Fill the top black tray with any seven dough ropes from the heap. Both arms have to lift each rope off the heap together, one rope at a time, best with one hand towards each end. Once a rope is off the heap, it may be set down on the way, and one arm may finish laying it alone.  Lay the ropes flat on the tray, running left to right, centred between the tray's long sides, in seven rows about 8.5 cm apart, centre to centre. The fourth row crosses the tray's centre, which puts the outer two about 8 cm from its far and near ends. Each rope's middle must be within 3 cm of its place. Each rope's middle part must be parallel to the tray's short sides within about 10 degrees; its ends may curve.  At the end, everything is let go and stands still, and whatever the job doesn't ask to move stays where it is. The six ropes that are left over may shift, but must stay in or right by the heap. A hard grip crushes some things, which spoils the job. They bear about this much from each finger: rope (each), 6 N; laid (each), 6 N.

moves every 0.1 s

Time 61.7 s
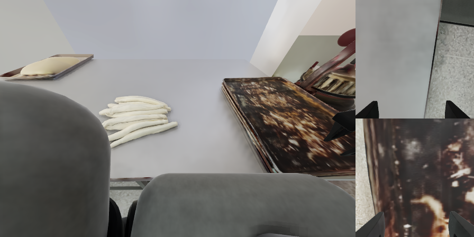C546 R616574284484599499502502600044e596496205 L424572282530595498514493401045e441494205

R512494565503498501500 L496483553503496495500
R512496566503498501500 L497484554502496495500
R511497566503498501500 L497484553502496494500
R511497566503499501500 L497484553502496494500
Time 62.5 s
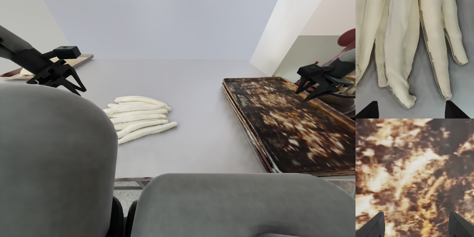C546 R629567338486599510498490599044e619511244 L419557325540591511527500404045e421503232

R506502551502499501500 L500489542502498494500
R504502536 L500493529500498496500
R501501524 L500496520500499497500
R498501511 L501499509
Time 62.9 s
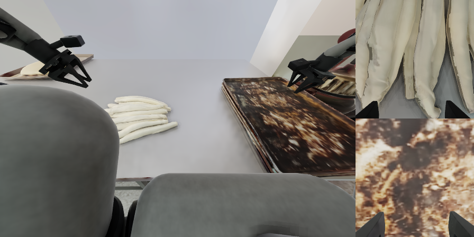C546 R632568354486598512498488599044e620522259 L419553338545588514529500404045e417510242

R498499504 L500499503
hold
hold
R500498500
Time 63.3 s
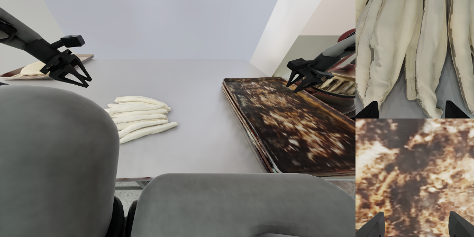C546 R632568355485598511498488599044e620523260 L419553339546588514529500404045e417510243

R500498500
hold
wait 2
R493499499501500501500 L500500500
R485499499500500502500 L500501500
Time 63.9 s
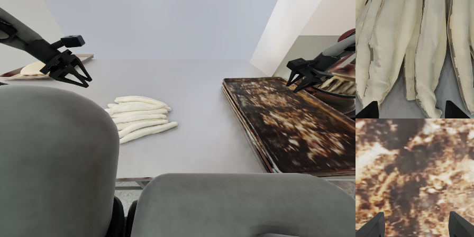C546 R630568355485598511497488599044e620523259 L419554339546588514529500404045e417510243

R468500498500500505500 L501503500
R457501497499502507500 L501504500
R444498496500502508500 L501507498
R438497496500502508500 L501508498
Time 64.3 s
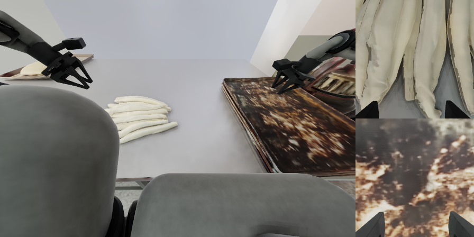C546 R611569353476596510500490599044e620520257 L419556338546588513529499404045e417510243

R435498495499501508500 L502508498
R435499495499502508500 L501507498
R434499495499502508500 L501507498
R431499495500500507500 L502508498
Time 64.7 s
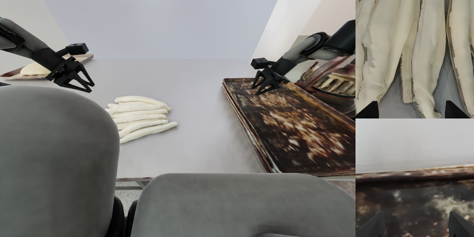C546 R586570351466594509503491600044e619519257 L419559338546588513529499404045e417510242

R432500496500500506500 L503508498
R432500495499500505500 L502508498
R431501494498499504500 L501507498
R430500494499498503500 L501507498
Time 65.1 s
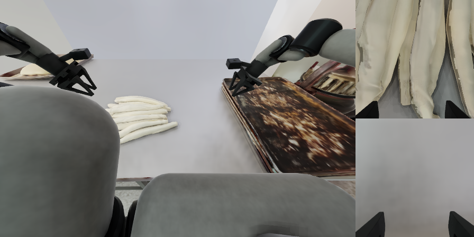C546 R560570350461592508504493600044e616522265 L419562337546588513529499404045e417510242

R430500494 L502507498
R430500493499498501500 L502508498
R429500493498497499500e475515543 L502508498
R429500493499496498500e468514545 L502508497
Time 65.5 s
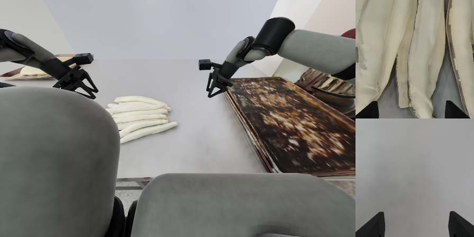C546 R533571349461592506503495600044e608526280 L420565337546588513529499404045e417510241

R428500492499495497500 L502507498
R431500493499496496500 L502507498
R433499496500497494500 L502507498
R432499494500496493500 L502508497
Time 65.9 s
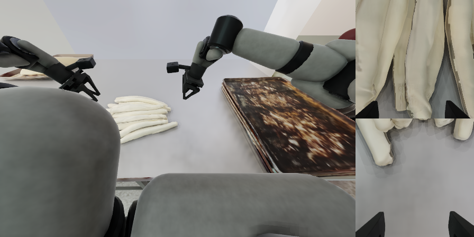C546 R506572346466594502498497600044e589528295 L421568336546588513529499404045e417510241

R431499493500496493500 L502507498
R432499493500496492500 L502507498
R439500492499496492500 L502506498
R446499492499496493500 L501506498
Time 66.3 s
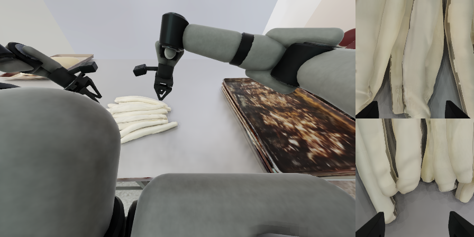C546 R481572345476597500493498600044e564524302 L421571335546588513529499404045e417510241

R463499494500497495500 L501504498500501501500
R476501496500498496500 L501503499
R490501498
hold
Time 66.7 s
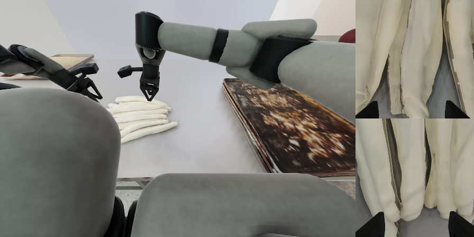C546 R472572343479598499491499600044e552521302 L421572335546588513529499404045e417510241

hold
R503501500
R503501500
hold
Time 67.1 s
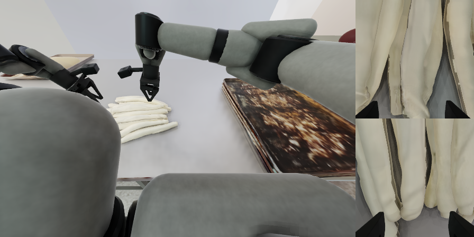C546 R472573343480598499491499600044e553522302 L422572335546588513528499404045e417510241

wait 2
R501506501 L501506500
R501513500 L503513500
R502528500 L508528501
R502542498500501501500 L511538502500501499500
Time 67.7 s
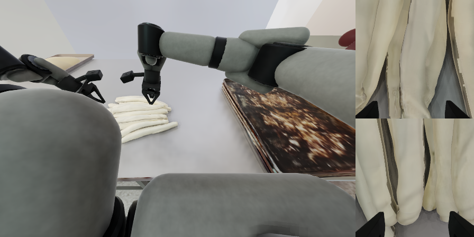C546 R473580344480598500491498600044e553526303 L422580335545588514529500404045e417512242

R502549497 L514545502
R502548497 L515547502
R501540497 L513538502500502499500
R500533497 L510531502
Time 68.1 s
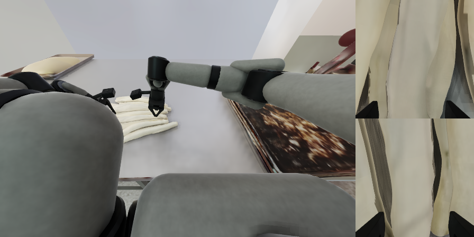C546 R475596344481598500493499600044e556537305 L426596335545588513528499404045e415517246

R498522498e498510500 L505522502
R497517498e497505500 L503516502
R497510498 L500511501
R497507498 L499507502
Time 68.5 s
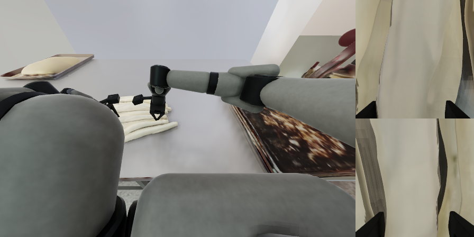C546 R475603344481598501493498600044e556540305 L428603336546588512527499404045e414520248

R497504497 L500503502
R497503497
R497502498
R497502498
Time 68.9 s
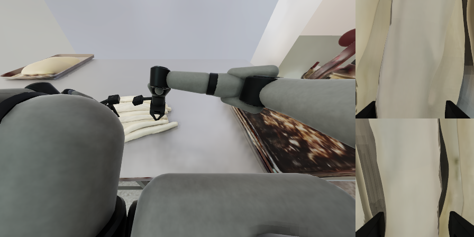C546 R475604344481598501493498600044e555540305 L428604336546588512527499404045e414521248

R497501498
R497501497
R498501498
R498500498
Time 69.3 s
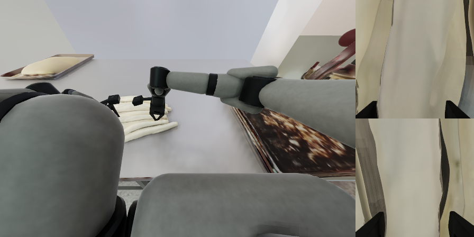C546 R475604344480598501492498600044e555541305 L428604336546588512527499404045e414521248

R499500498
R499499498
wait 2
R500499499499501500483 L500499502500500500483
R500499499499501500483 L499499504500500500483
R500499501500500500492 L499500502500500500491
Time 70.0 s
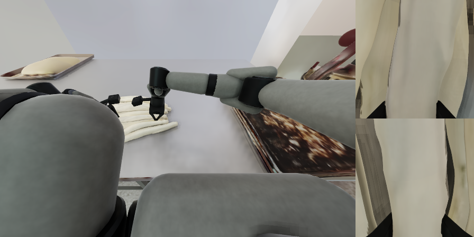C546 R474605343480598500492499600028e555541305 L428604337546588512527500404031e414521249

hold
R501497501 L500497500
R501495501 L500495500
R501486501 L500487500
R502479500 L500479499
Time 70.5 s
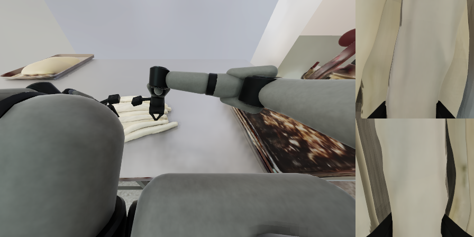C546 R474603343480598499492500600028e555540305 L428603337546588512527499404030e414521248

R503468498 L502468498
R504463497 L504461497
R505469498 L504468497
R504478498e503479497 L503476497
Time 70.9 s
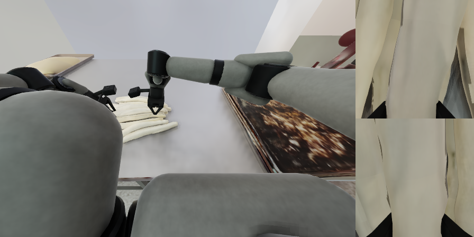C546 R475592341479598499492500600028e557533305 L429592336546588513527500404030e415516245

R503489498e501486498 L503488497
R502493502 L502493499
R502497502 L501497499
R502498502 L501497499
R502498503 L501497499
R502498502 L501497499
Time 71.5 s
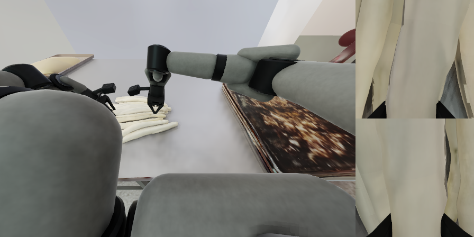C546 R475590341480598498492500600028e557530304 L429590336546588513527500404030e416515244

R501498501 L501497499
L500497499
L499497499
L499498500
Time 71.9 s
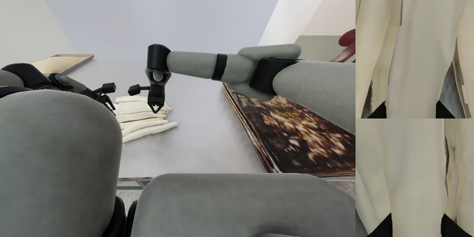C546 R476590341480598499492500600028e557530304 L429590335546588513527500404030e416515244

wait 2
B500495500
B500490500
B500485500
B500482500
B500481500
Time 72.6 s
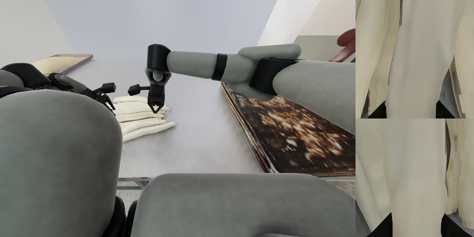C546 R476590341480598499492500600028e557530304 L429590335546588513527500404030e416515244

B500481500
B500481500
B500481500
B500482500
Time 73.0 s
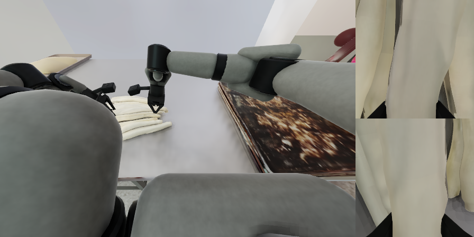C546 R476590341480598499492500600028e557530304 L429590335546588513527500404030e416515244

B500482500
B500482500
B500481500
B501481500
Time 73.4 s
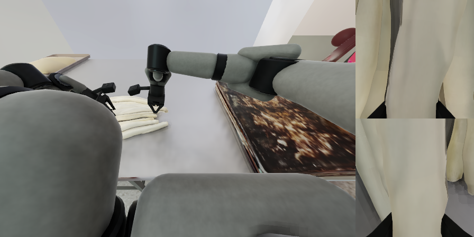C546 R476590341480598499492500600028e557530304 L429590335546588513527500404030e416515244

B501481500
B501481500
B501481500
B501481500
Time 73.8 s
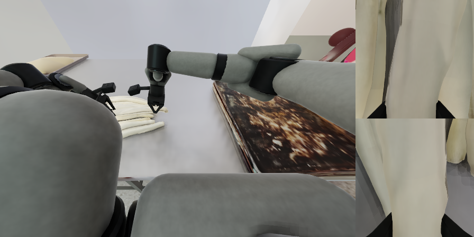C546 R476590341480598499492500600028e557530304 L429590335546588513527500404030e416515244

B501481500
B501481500
B500482500
B500482500
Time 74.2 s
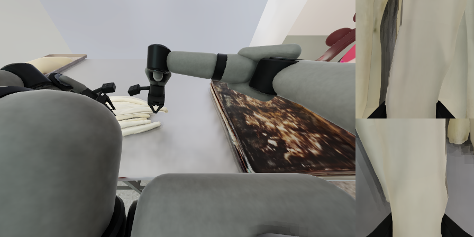C546 R476590341480598499492500600028e557530304 L429590335546588513527500404030e416515244

B501482500
B501481500
B501481500
B501481500
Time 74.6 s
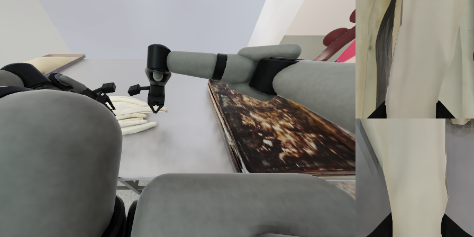C546 R476590341480598499492500600028e557530304 L429590335546588513527500404030e416515244

B501481500
B501481500
B501481500
B501481500
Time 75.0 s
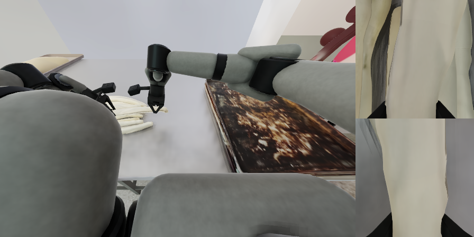C546 R476590341480598499492500600028e557530304 L429590335546588513527500404030e416515244

B500481500
B500482500
B501482500
B501482500
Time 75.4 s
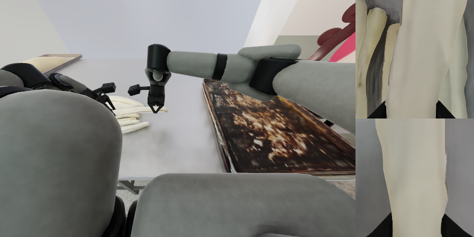C546 R476590341480598499492500600028e557530304 L429590335546588513527500404030e416515244

B501481500
B501481500
B501481500
B501481500
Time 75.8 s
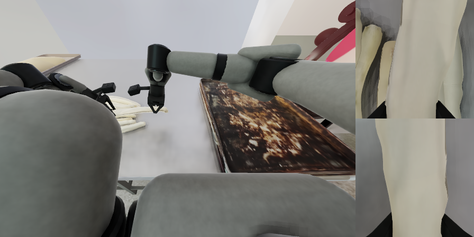C546 R476590341480598499492500600028e557530304 L429590335546588513527500404030e416515244

B501481500
B500481500
B500481500
B501481500
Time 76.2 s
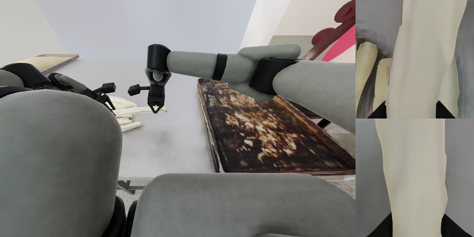C546 R476590341480598499492500600028e557530304 L429590335546588513527500404030e416515244

B501482500
B501482500
B501482500
B501481500
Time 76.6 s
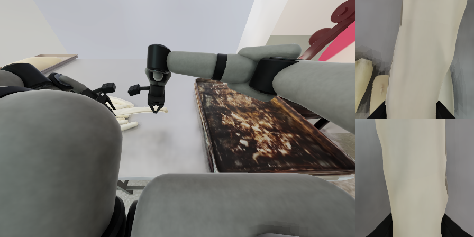C546 R476590341480598499492500600028e557530304 L429590335546588513527500404030e416515244

B501481500
B501481500
B501481500
B501481500
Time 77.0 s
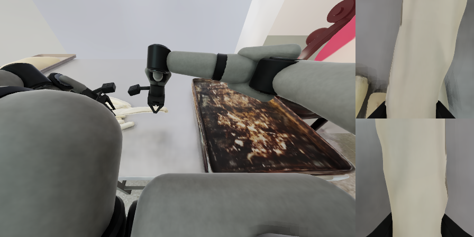C546 R476590341480598499492500600028e557530304 L429590335546588513527500404030e416515244

B501481500
B500481500
B500481500
B501482500
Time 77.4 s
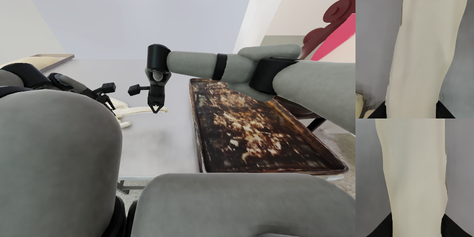C546 R476590341480598499492500600028e557530304 L429590335546588513527500404030e416515244

B501482500
B501482500
B501481500
B501481500
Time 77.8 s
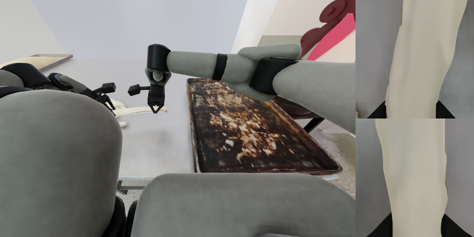C546 R476590341480598499492500600028e557530304 L429590335546588513527500404030e416515244

B501481500
B501481500
B500481500
B500481500
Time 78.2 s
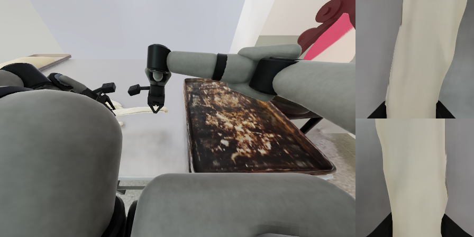C546 R476590341480598499492500600028e557530304 L429590335546588513527500404030e416515244

B501481500
B501481500
B501482500
B501482500
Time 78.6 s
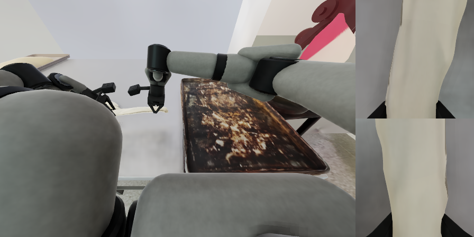C546 R476590341480598499492500600028e557530304 L429590335546588513527500404030e416515244

B501482500
B501481500
B501481500
B501481500
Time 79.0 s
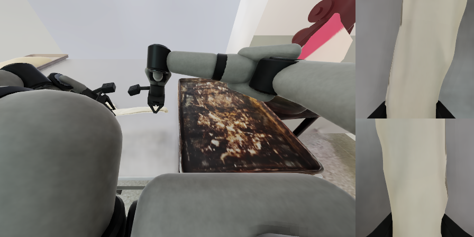C546 R476590341480598499492500600028e557530304 L429590335546588513527500404030e416515244

B500481500
B500481500
B501481500
B501481500
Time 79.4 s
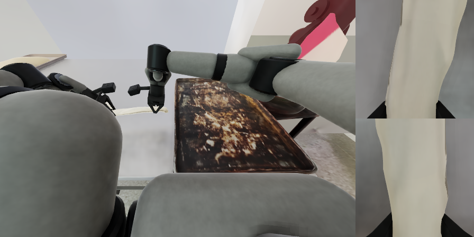C546 R476590341480598499492500600028e557530304 L429590335546588513527500404030e416515244

B501481500
B501481500
B501482500
B501482500
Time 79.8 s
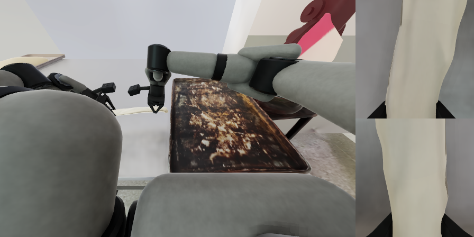C546 R476590341480598499492500600028e557530304 L429590335546588513527500404030e416515244

B501482500
B500481500
B500481500
B501481500
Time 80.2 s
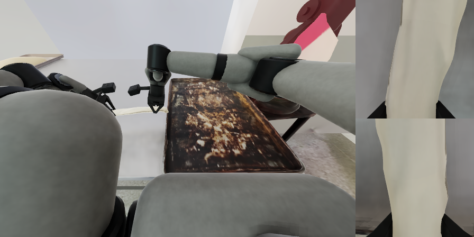C546 R476590341480598499492500600028e557530304 L429590335546588513527500404030e416515244

B501481500
B501481500
B501481500
B501481500
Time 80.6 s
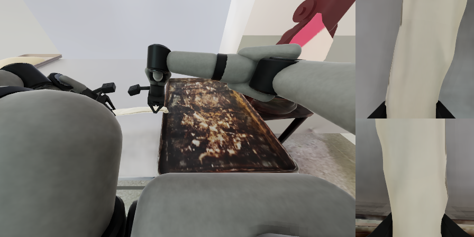C546 R476590341480598499492500600028e557530304 L429590335546588513527500404030e415515244

B500486500
B500492500
hold
hold
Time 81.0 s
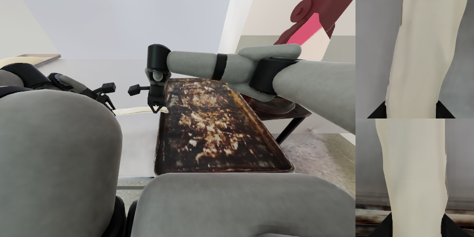C546 R476590341480598499492500600028e557530304 L429590335546588513527500404030e416515244

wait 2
R505497504 L505497503
R510495506501500500500 L511495506501500500500
R524492514503501499500 L522491513503500500500
R532489519504501499500 L531490518504501500500
